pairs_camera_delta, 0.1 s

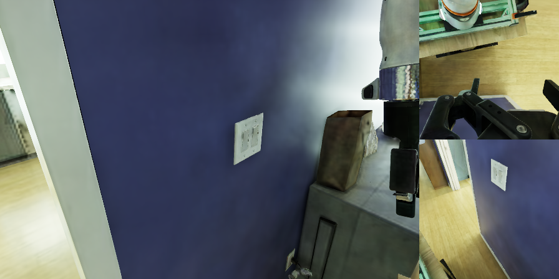R 322 107 394, 9 99 14, -74 16 -65, 88. Camera 669, -1 -91 -42

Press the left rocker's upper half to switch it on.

position x=-6 y=-6 z=+8 rotation rx=+1.5 ry=-0.5 rz=+1.0 grip=-39
